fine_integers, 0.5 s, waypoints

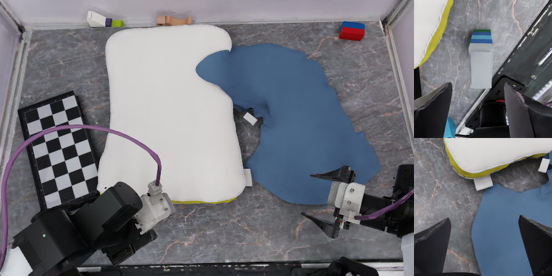R 179 -220 183, 36 85 -39, 93 -29 22, 77. L 112 163 148, 17 -28 -94, -86 -50 0, 56. Camera 57 -14 884, 34 1 -94, -2 -100 -1
17860,-21965,18322,-17251,-14740,-13534,7690,11214,16319,14813,25543,-14677,4333,5591

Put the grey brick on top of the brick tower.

17857,-21986,18303,-17270,-14753,-13512,7774,11264,16224,14947,25426,-14743,4362,5578
